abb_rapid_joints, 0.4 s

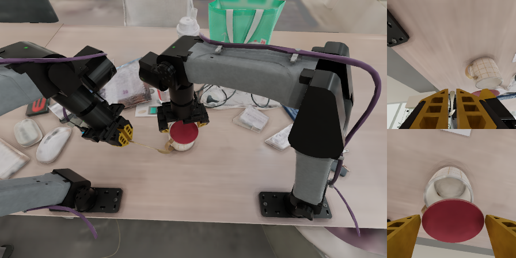R joints 59 116 102 -75 0 45, 203 27 114, 0 2 -100, 23 -97 -2, 86. L joints -26 67 57 -77 21 -99, 136 176 149, -11 -35 -93, 95 -30 0, 6. Camera -70 -8 566, 50 1 -86, 2 -100 1
T_ROB_R: MoveAbsJ [58.7,116.1,102.0,-74.9,-0.4,45.2], vmax, fine, tool0;
T_ROB_R: g_MoveTo 85.6;
T_ROB_L: MoveAbsJ [-25.9,66.6,56.6,-76.7,21.3,-99.3], vmax, fine, tool0;
T_ROB_L: g_MoveTo 6.3;

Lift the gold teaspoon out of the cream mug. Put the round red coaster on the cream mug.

T_ROB_R: MoveAbsJ [59.7,118.5,108.8,-79.9,0.4,44.8], vmax, fine, tool0;
T_ROB_R: g_MoveTo 69.9;
T_ROB_L: MoveAbsJ [-25.9,66.6,56.6,-76.7,21.2,-99.3], vmax, fine, tool0;
T_ROB_L: g_MoveTo 0.0;
